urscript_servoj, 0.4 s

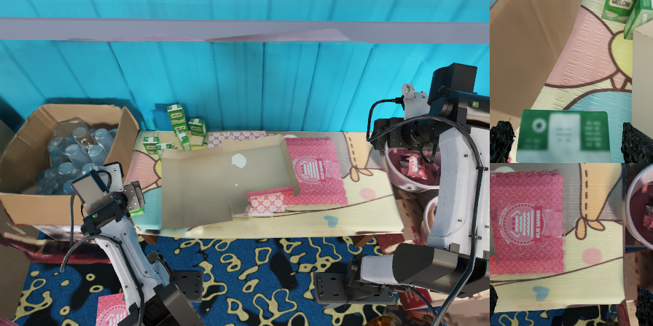R joints -14 77 99 -84 -5 -11, 277 -310 318, 47 -1 -88, -3 -100 0, 94. L joints 40 45 32 -34 15 15, 218 383 139, 67 21 -71, 31 -95 1, 75. Camera -147 49 854, 55 -1 -83, 1 -100 1
servoj([-0.2436, 1.3520, 1.7336, -1.4640, -0.0951, -0.1993]) # right
rq_move(0) # right
servoj([0.6937, 0.7917, 0.5500, -0.5887, 0.2616, 0.2654]) # left
rq_move(53) # left

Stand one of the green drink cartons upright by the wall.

servoj([0.6942, 0.7911, 0.5500, -0.5870, 0.2607, 0.2666]) # left
rq_move(141) # left
